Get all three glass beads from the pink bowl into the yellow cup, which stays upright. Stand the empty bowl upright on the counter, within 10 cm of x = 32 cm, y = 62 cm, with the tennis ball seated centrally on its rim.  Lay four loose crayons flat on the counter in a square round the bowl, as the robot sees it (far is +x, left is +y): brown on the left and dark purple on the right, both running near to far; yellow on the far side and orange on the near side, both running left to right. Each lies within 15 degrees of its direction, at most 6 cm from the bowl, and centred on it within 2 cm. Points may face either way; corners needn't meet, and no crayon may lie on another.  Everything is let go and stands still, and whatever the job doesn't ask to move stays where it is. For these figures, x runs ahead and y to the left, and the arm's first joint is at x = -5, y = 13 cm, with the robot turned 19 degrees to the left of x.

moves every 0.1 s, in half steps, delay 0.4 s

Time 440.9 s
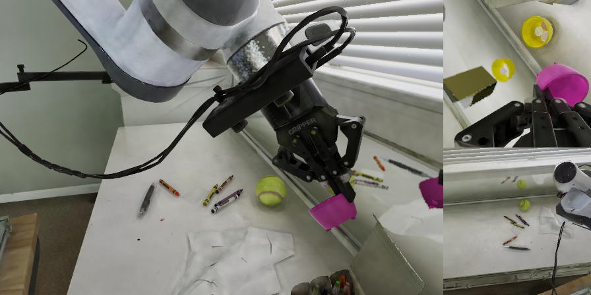C522 R540551332551582472434557548004e411439330

R457508555504504511496
R456508559506502512496
R456508562506502512496
R452510571509502512496
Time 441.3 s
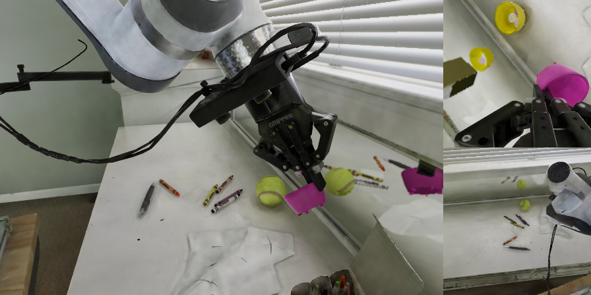C522 R534552342547585478431551551004e408438331

R460508557507502510496
R457508558507502510496
R455510561509502512496
R450510570509502512496
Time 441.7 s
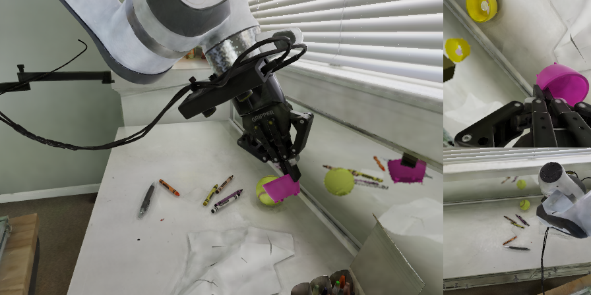C522 R528554353542589483429545554004e406438332

R460508557507502510496
R458508561506500512496
R458508563506500512496
R452510571509500512496
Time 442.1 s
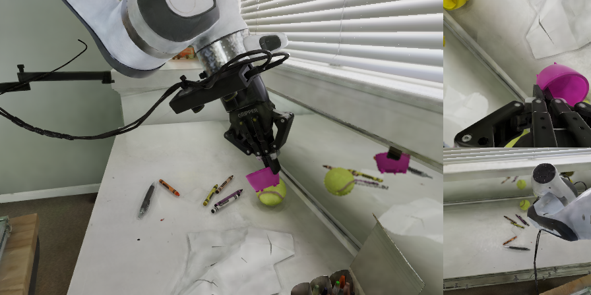C522 R522556363538592488427538556004e404438334

R462508559507500510496
R458508561507500510496
R458510563509500512496
R452510574510500513496
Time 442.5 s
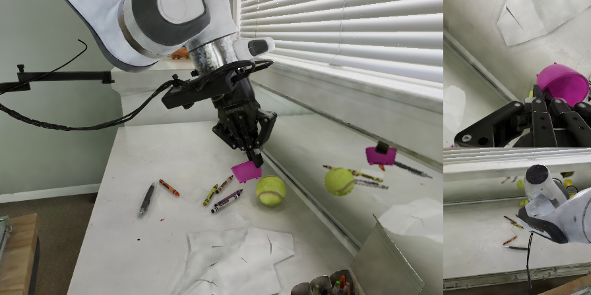C522 R516558373534594494425531558004e403437335

R460508560507500510496
R461510563507500510496
R458512566508500513496
R454514575509500514496
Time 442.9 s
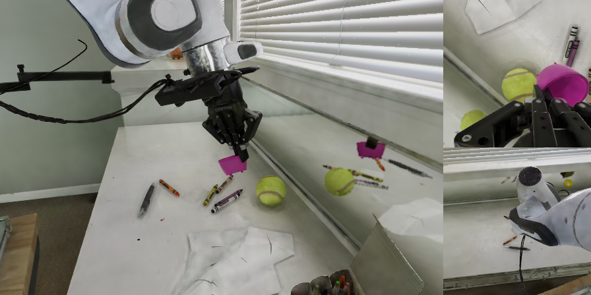C522 R510560383530596500423524559004e403437336

R464514563507500510496
R463516567507500510496
R462520571509498512496
R459522582512498514496
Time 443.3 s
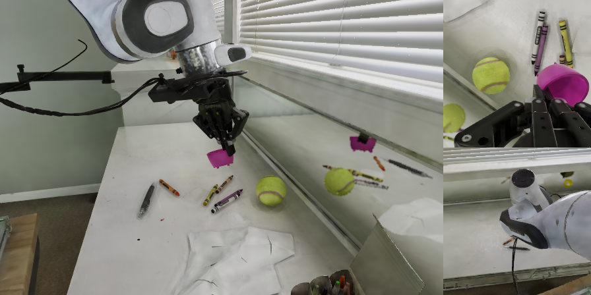C522 R503561393525597506422517560004e402437338

R470520567509498512496
R472520571509498512496
R472520579510498510496
R468520591513498512496
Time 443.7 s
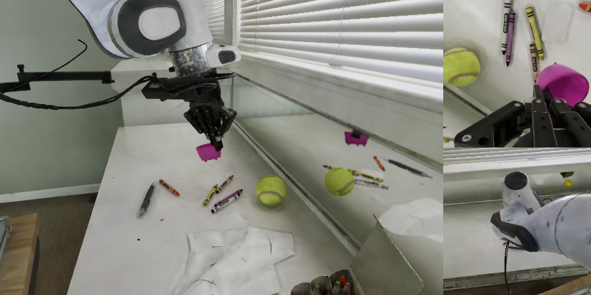C522 R497562403521597511420510560004e402438339

R477516578511498508496
R479518582511498508496
R478518586511498508496
R471520596514498511496
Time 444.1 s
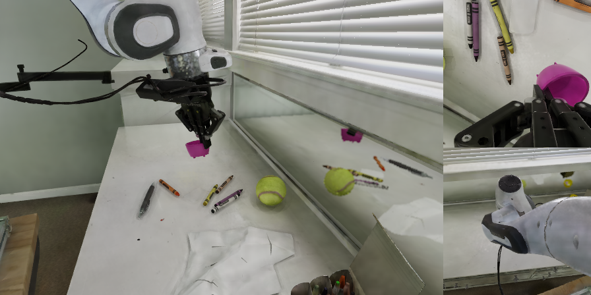C522 R490564412515597516419502559004e402438341

R479518582511498508496
R478524583511498508496
R478528586513498510496
R475532591514498511496
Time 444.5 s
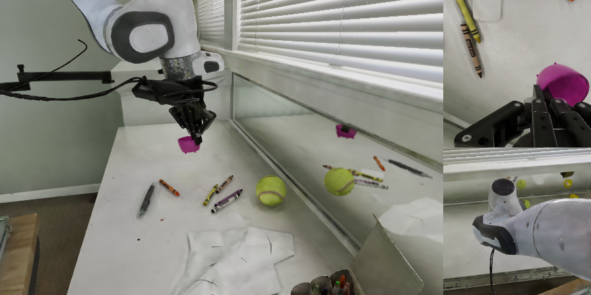C522 R484566422511597522419495558004e404439344

R480530580511498508496
R490540564508498506496
R497544550506498505496
R502546541505500504496
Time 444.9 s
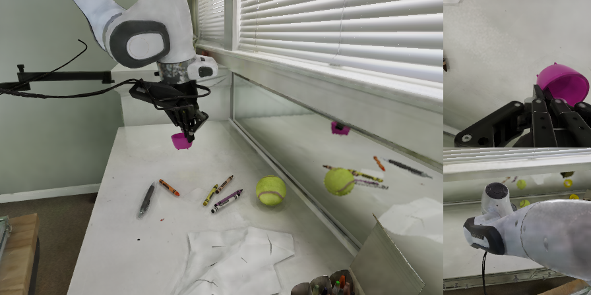C522 R478568432506596528418488556004e406440347

R505544536
R505540534505500504496
R505534534
R506528532
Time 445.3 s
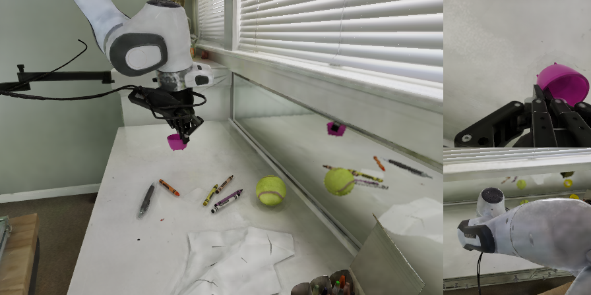C522 R475573438503595531418485555004e410442350

R507524530
R507524528
R507524528
R505520526
